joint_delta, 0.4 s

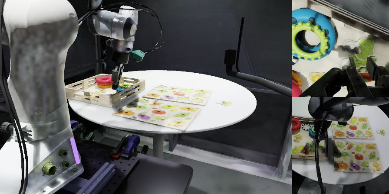R joints -17 31 27 -121 -4 144 -96, 547 139 59, -10 17 -98, -95 -32 4, 26. Camera -346 -408 371, 86 38 -33, 40 -92 0

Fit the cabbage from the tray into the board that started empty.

R546516460494452540551499
